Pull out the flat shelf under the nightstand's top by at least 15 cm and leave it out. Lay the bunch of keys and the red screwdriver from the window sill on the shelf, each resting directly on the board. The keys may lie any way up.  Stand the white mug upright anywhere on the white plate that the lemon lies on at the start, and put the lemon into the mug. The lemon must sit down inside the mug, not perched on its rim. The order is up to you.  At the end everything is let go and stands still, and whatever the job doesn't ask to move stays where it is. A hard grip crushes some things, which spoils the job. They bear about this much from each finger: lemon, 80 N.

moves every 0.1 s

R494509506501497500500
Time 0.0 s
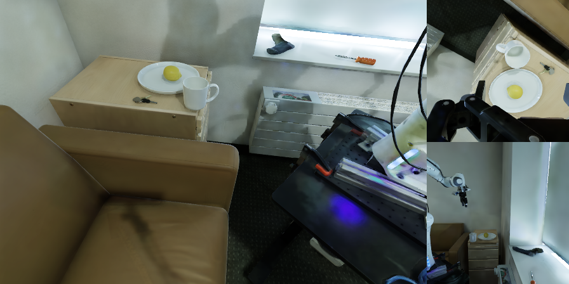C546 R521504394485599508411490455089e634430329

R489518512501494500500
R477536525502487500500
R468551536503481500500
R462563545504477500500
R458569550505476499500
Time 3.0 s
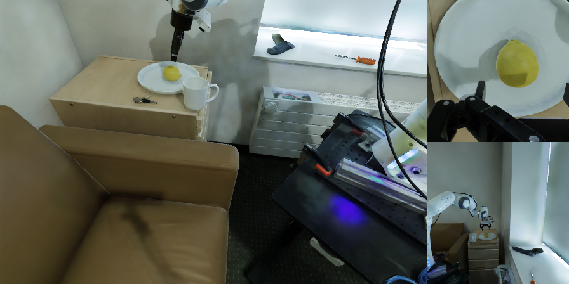C546 R468590452476597504498504400089e578485389

hold
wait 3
R500506500501496500500
R499513501502491500500
R497524501502487500500
R494532502502485501500
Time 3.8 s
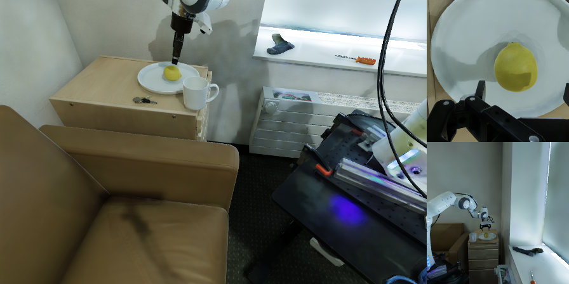C546 R468593451476597503507505400089e577487389

R491536503502490501500
R488536504501494502500
R487530505501498502500
R486523505
R488513504
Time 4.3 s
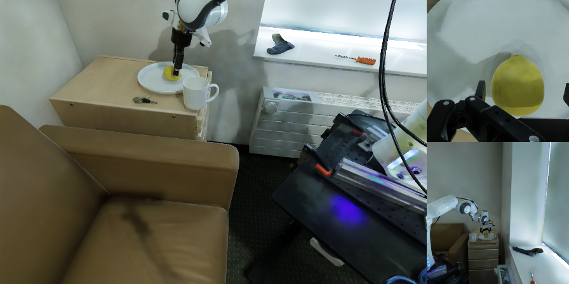C546 R467605452477597501513505401089e576496391

R489506503
R491501502
R493500502
R494500501
R495501500
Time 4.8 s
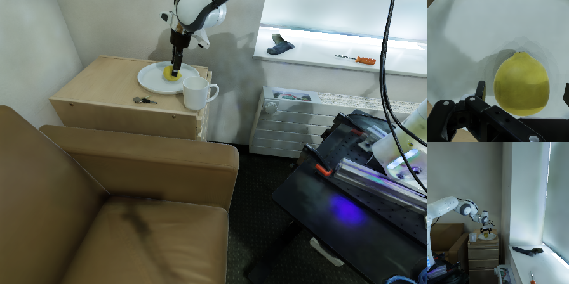C546 R465605452476597502513505401089e575499391

R496501500
R497501500
R499501502
R500500502
R501500503
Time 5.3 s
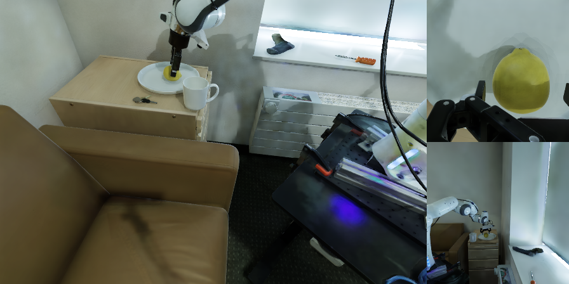C546 R464606452475597502514506401089e574499391

R501500502
hold
hold
hold
hold
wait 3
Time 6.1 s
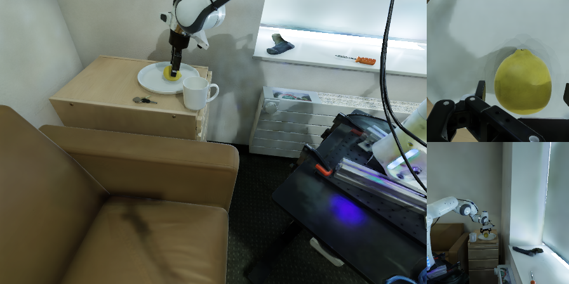C546 R464606452475597503514507401089e574499391

R501499500500500500460
R501499500500500500460
R501500500500500500460
R501500499500500500460
R500500499500500500460
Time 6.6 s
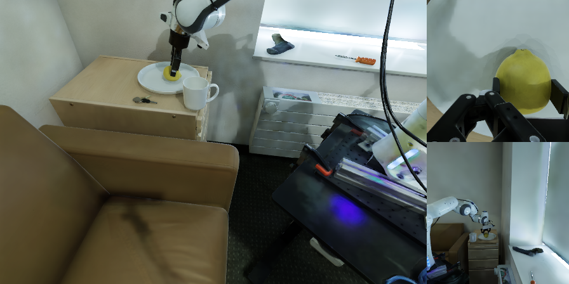C546 R464606452475597503514507401059e574499391

R501500499500500500460
R501500499500500500460
R501500499500500500460
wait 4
R501489499
R501479499
R503460496
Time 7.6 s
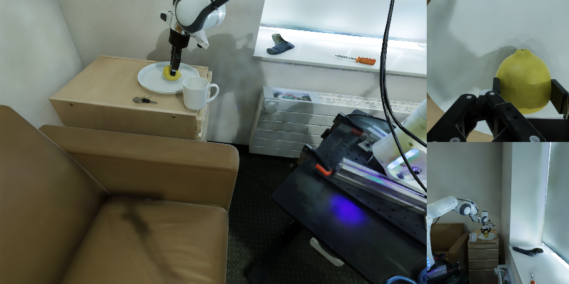C546 R464604452474597504514507401059e575497390

R506442492
R516434478498500496490
R526433464497500493490
R538446447496501489490
R546457436495502488490
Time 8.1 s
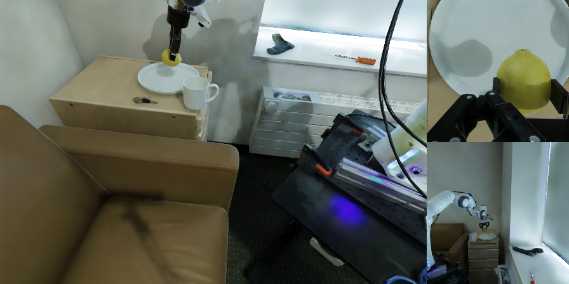C546 R467585446478597504516508402059e578480387

R551467429496502487490
R553471428496502486490
R554472428497501486490
R553470430498501487490
R548473437499501488490
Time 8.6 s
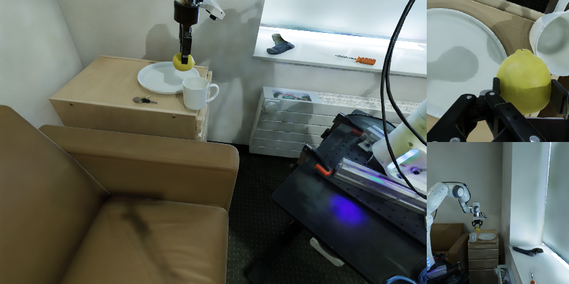C546 R482578422492600500517501401059e585461377

R544477444499502489490
R533490461500502492490
R523501475500502494490
R514503487500501496490
R506501494
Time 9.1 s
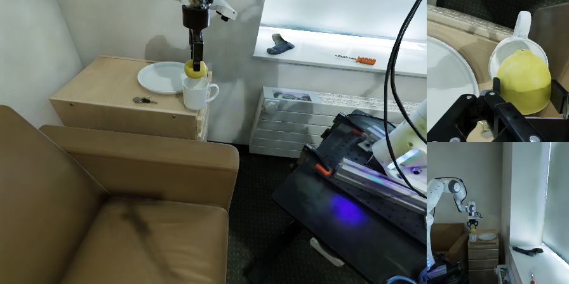C546 R492577410500600498517498401059e589453371

R501496498
R498494500
R498493500
R498493500
R498493500
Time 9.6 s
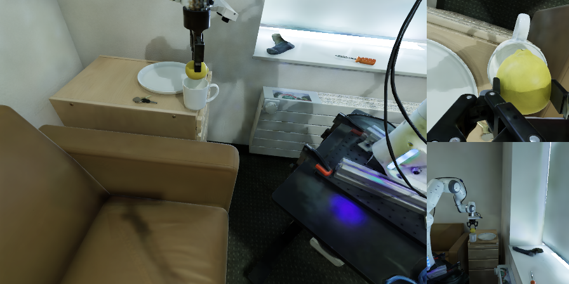C546 R492577410501600499516499401059e589453371

R497494499
R498495498
R499497498
hold
hold
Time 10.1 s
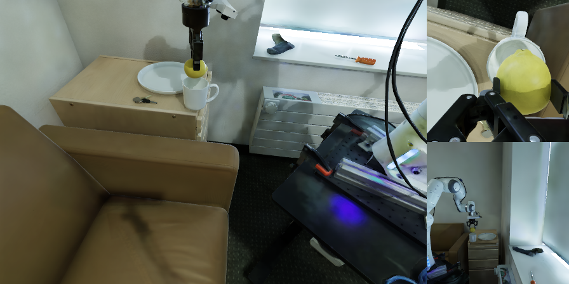C546 R492576409501600500516500401059e589453371

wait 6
R499502501
R499502501
R499502501
R499502501
R499502501
R499502501
hold
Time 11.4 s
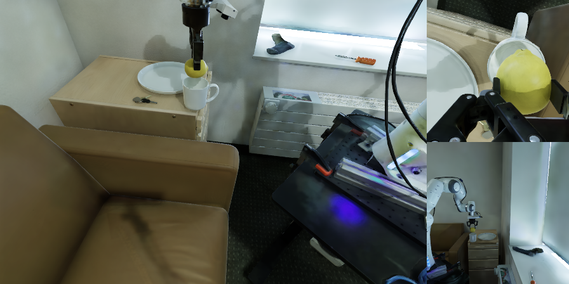C546 R492576409501600499516499401059e589453371

hold
hold
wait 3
R500510500
R500521500
R500531500
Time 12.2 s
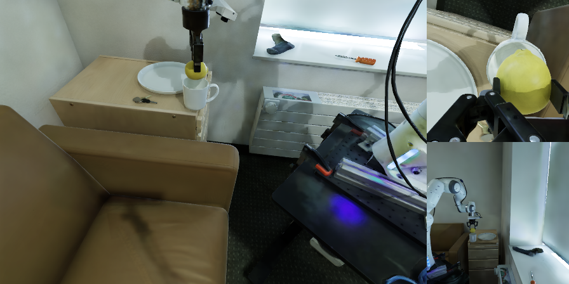C546 R492578409502600499516499401058e588454372

R498537500
R497533501
R497527502
R496517502502502502490
R496510502502502502490
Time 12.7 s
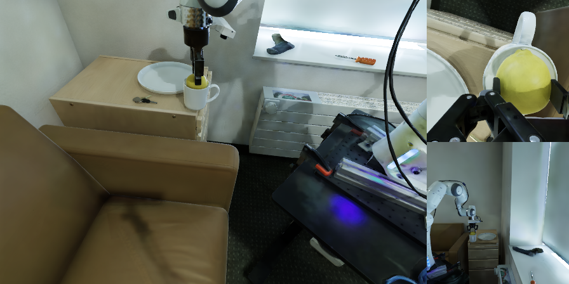C546 R493589409502600498517497402058e585459375

R496506502502502502490
R496504501502502502490
R496502502502502502490
R497502501502502501490
R497502501502502501490
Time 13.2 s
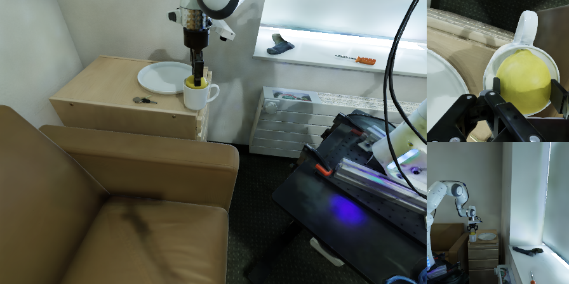C546 R492590409501600498517498401058e585459375

R497502501
R497502501
R498501501
hold
hold
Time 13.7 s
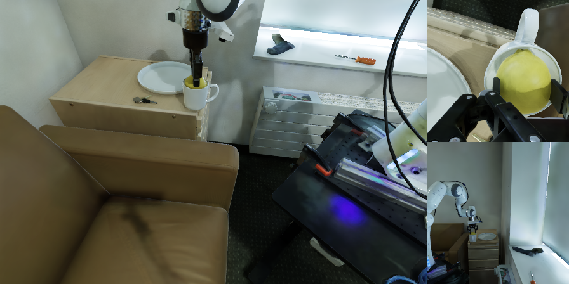C546 R492590409501600499516499401058e584459375

hold
hold
hold
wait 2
R501500499500500500514
R501499498500500500507
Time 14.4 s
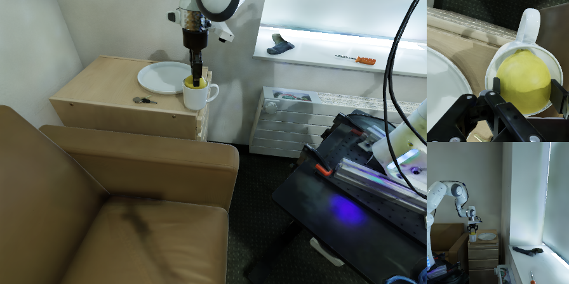C546 R491590410501600500515500401061e584459375

R501499498500500500506
R501499498
R502499498
R502499497
R502495493500500502500
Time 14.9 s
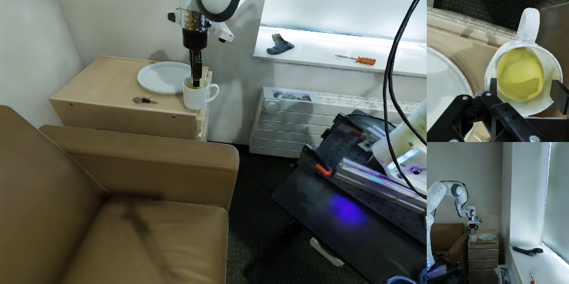C546 R491591409500600500515500401065e584459374

R503491489501501504500
R504494477502502509500
R507498466503504512500
R509508467503503510500
R511516473502502505500
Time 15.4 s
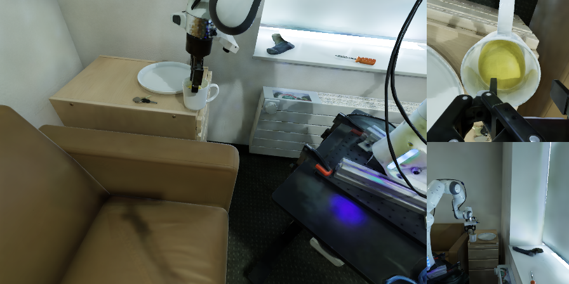C546 R491592401489599503512504401065e586456372

R510516486
R507515497
R503509503
R500506505
R499504504
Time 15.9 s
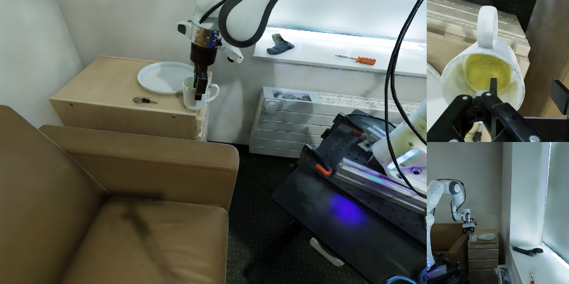C546 R493595398488599503512505401065e586455371

R498504503
R498504502
R498504502
R498504502
R498503502
R497502502
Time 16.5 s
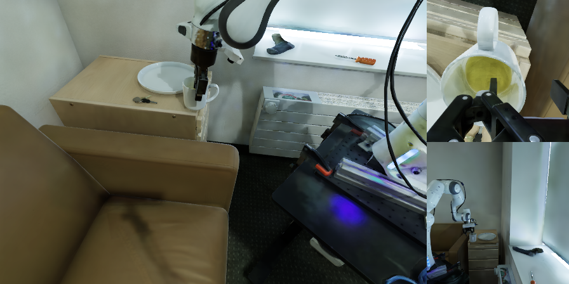C546 R494596398488599504511505401065e585456371

R497501502
R497500501
R498499501
hold
hold
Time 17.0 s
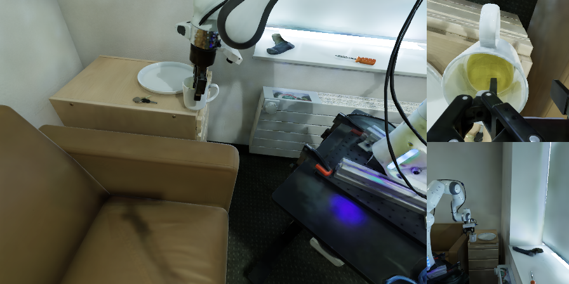C546 R493596399488599504511505401065e585456371

hold
hold
hold
R501500500500500500460
R501500500500500500460
R501500500500500500460
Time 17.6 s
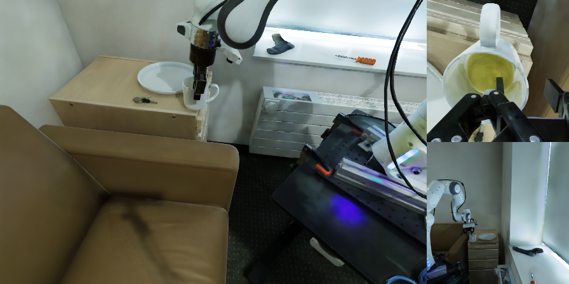C546 R493596399488599504511505401047e585456371

R501500500500500500460
R501500500500500500460
R501500500500500500468
R501500500500500500479
R501500500499500500488
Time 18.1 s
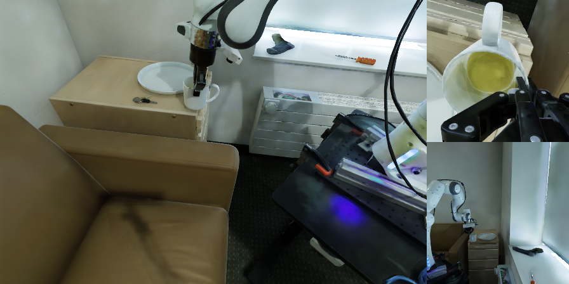C546 R493596399488599504511505401006e585456371

R501500499499500500495
R501500499499500500495
R501500499499500500495
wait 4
R501488500
R500476500
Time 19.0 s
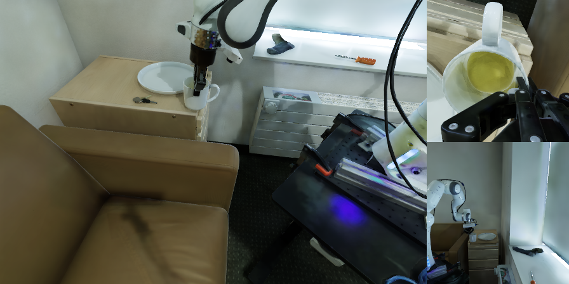C546 R493596399488599503511505401006e585456371

R492463511500501500495
R482450523501503500495
R469454540501505500495
R459463552501507501495
R453476558501507501495
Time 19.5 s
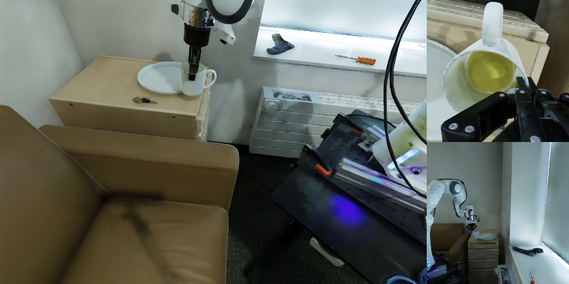C546 R487585410489599504504504400006e586457373

R448489561500508501495
R445498562500508501495
R443501563500509501495
R444504559501509501495
R445506554501509501495
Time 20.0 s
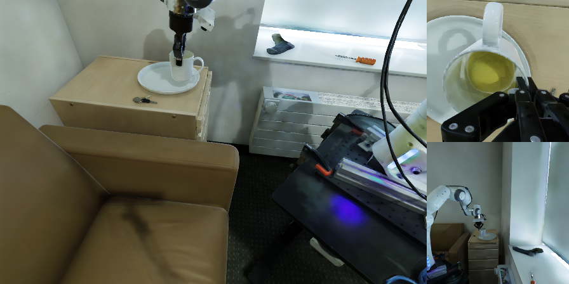C546 R474586432490599505492504400006e579471380

R453513540501506502495
R461520528501504502495
R471520515
R478517508
R482508504
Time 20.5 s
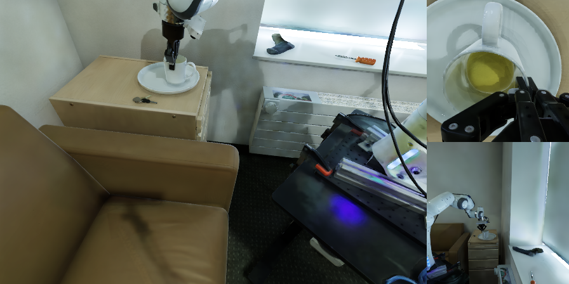C546 R466595440489599504488503401006e572487384

R485500504
R488501503
R490503502
R491503501
R491503501
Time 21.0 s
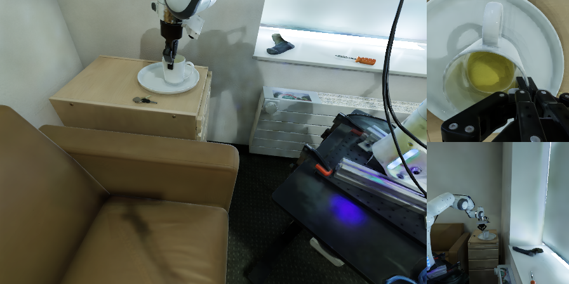C546 R465595440489599504487503401006e572489384

R491503501
R491503501
R491503500
R492503500
R492503500
R494502500
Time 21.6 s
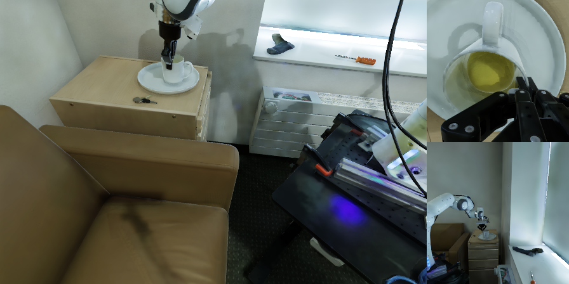C546 R464595441489599506488505401006e570490383

R496502500
R497502500
R499502500
hold
hold
hold
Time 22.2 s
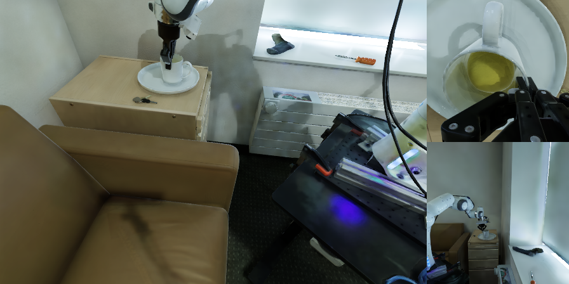C546 R463595441489599506488505401006e570491383

R500501499500500500540
R500501499500500500540
R500501499500500500540
R500498500500500500535
R500484501500500500525
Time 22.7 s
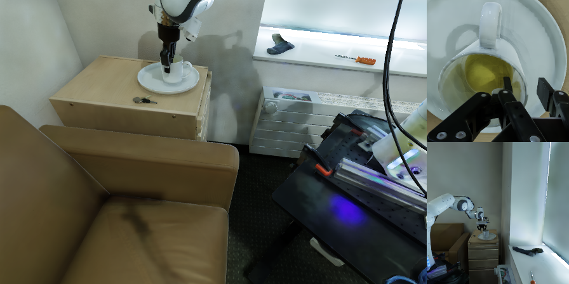C546 R463596440489599506488504401041e570491382

R500472501500500500516
R508454492500500500507
R517439482
R536459461498499499500
R554485442497499499500
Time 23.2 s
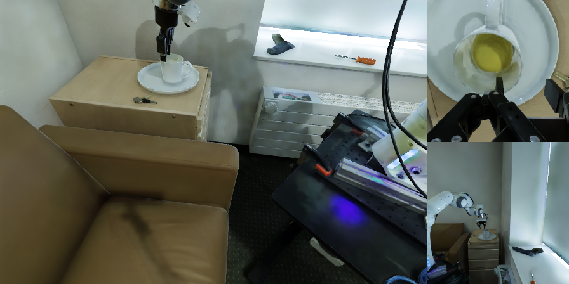C546 R462584439486599507488505401052e572483381

R567515429496499499500
R575534424496500499500
R578540423497500500500
R577539423497500500500
R574535426498499501500
